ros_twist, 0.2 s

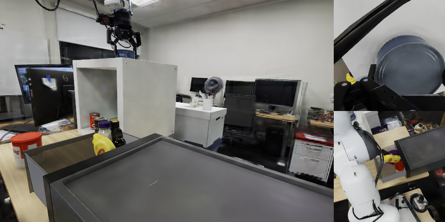R 651 -8 436, 2 -9 -100, 93 -37 5, 85. Camera 136 -599 350, 81 55 -21, 57 -82 4

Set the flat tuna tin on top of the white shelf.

twist: {linear: {x: -0.002, y: 0.000, z: 0.001}, angular: {x: 0.00, y: 0.00, z: 0.00}}
gripper: {position: 0.045}
